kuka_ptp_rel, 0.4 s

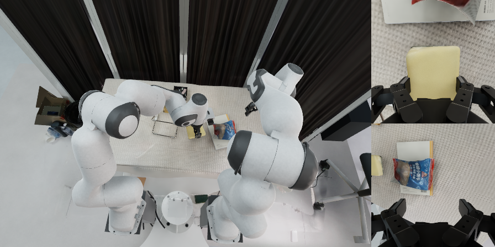R joints -64 -6 45 -132 16 119 -92, 453 -367 230, -7 20 -98, 32 -92 -21, 85. L joints 7 26 -44 -131 32 146 -33, 408 -75 65, 0 0 -100, -96 -30 1, 62. Camera -122 -34 1190, 45 1 -89, 7 -100 2

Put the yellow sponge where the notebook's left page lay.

R: GRIP(84.9)
L: PTP_REL {A1 -3.18, A2 4.17, A3 3.64, A4 4.68, A5 1.77, A6 -0.36, A7 -1.62}
L: GRIP(22.9)
